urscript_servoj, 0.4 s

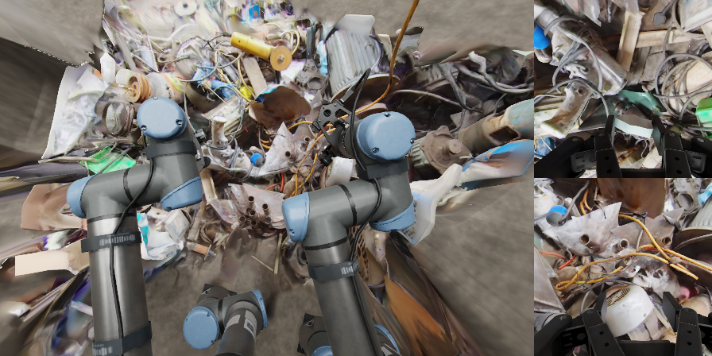R joints -60 -98 -77 -76 85 -32, 623 -31 392, 31 7 -95, 83 -50 23, 61. L joints -62 -88 -91 -79 100 164, 509 384 358, 10 25 -96, -71 70 10, 41. Camera 348 85 1009, 21 6 -98, 26 -96 -1
servoj([-1.0506, -1.7183, -1.3467, -1.3348, 1.4871, -0.5599]) # right
rq_move(76) # right
servoj([-1.0835, -1.5337, -1.5952, -1.3731, 1.7409, 2.8611]) # left
rq_move(135) # left

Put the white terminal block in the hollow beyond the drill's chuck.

servoj([-1.1444, -1.5945, -1.5768, -1.3616, 1.7406, 2.7428]) # left
rq_move(251) # left
